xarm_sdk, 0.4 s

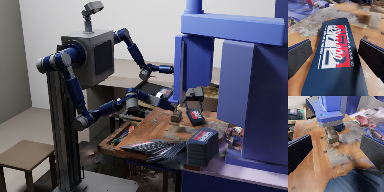R 495 -97 187, 33 80 -51, 93 -37 1, 85. L 581 252 44, 36 -77 -53, -91 -42 -1, 83. Camera 949 -1676 846, -32 88 -34, 94 34 0
right.set_servo_cartesian([495.3, -97.1, 186.6, 179.4, -59.6, 68.5])
right.set_gripper_position(843)
left.set_servo_cartesian([581.4, 251.9, 44.0, -178.4, -58.1, -66.5])
left.set_gripper_position(818)

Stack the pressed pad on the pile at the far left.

right.set_servo_cartesian([495.4, -97.1, 186.8, 179.5, -59.6, 68.4])
right.set_gripper_position(848)
left.set_servo_cartesian([580.5, 251.1, 26.7, -178.8, -58.0, -66.6])
left.set_gripper_position(788)
